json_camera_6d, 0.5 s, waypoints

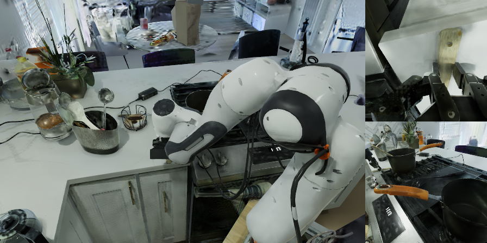R -55 130 1023, 1 51 86, -100 -2 3, 23. Camera 758, 0 -78 -63
{"arm": {"position": [-0.055, 0.130, 1.023], "rotation": [-0.035, 0.857, -0.514, -0.999, -0.024, 0.028], "gripper": 0.023}}

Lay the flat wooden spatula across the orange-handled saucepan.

{"arm": {"position": [-0.055, -0.019, 0.901], "rotation": [-0.033, 0.853, -0.521, -0.999, -0.022, 0.028], "gripper": 0.000}}
